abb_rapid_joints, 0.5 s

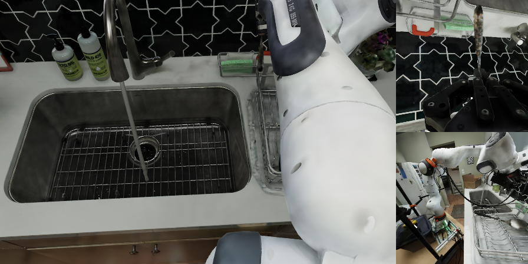R joints -35 7 -27 -100 49 136 -54, 431 -599 533, 68 -27 -68, 50 85 17, 5. Camera 164 -28 1009, 34 -40 -85, -76 -66 0
MoveAbsJ [-35.0,7.3,-27.4,-100.0,49.4,136.3,-54.3], vmax, fine, tool0;
g_MoveTo 5.4;

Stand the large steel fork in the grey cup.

MoveAbsJ [-35.2,2.4,-28.2,-110.1,56.4,153.2,-63.3], vmax, fine, tool0;
g_MoveTo 0.1;
